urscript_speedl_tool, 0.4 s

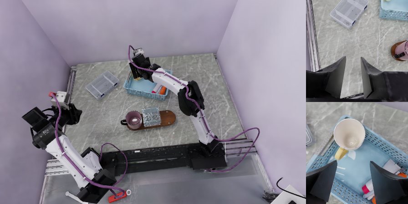R -90 790 647, -26 61 75, 93 -4 36, 70. L -380 680 320, 13 48 87, 99 -2 -14, 34. Camera 940, -1 88 47, 100 2 0

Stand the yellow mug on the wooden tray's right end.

speedl(in_tool([0.032, -0.005, 0.045, -0.15, 0.08, 0.12]), a=5) # right
rq_move(53) # right
speedl(in_tool([0.000, 0.000, 0.000, 0.00, 0.00, 0.00]), a=5) # left
rq_move(157) # left
